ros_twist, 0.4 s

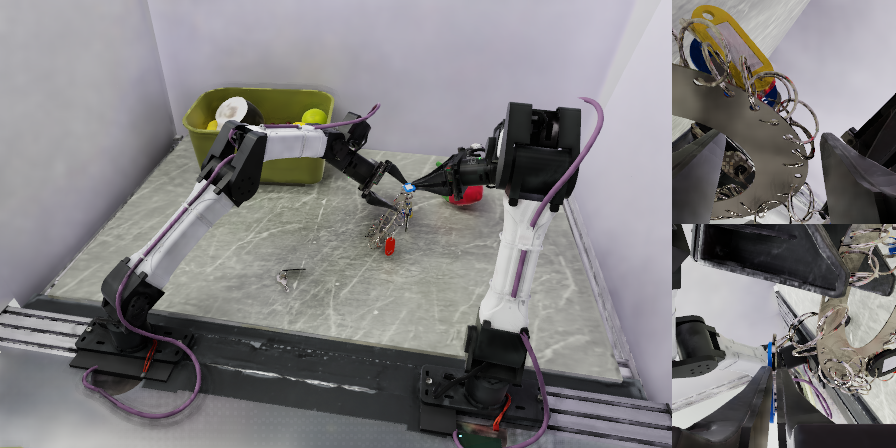R 390 -172 157, 24 90 -35, -19 -31 -93, 3. L 420 -142 94, -8 -87 -49, 47 -47 75, 53. Camera -452 -143 705, 77 14 -62, 17 -98 0

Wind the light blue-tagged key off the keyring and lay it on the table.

right_twist: {linear: {x: 0.000, y: 0.000, z: 0.000}, angular: {x: 0.00, y: 0.00, z: 0.00}}
right_gripper: {position: 0.000}
left_twist: {linear: {x: -0.001, y: 0.000, z: 0.001}, angular: {x: 0.00, y: 0.00, z: -0.01}}
left_gripper: {position: 0.044}
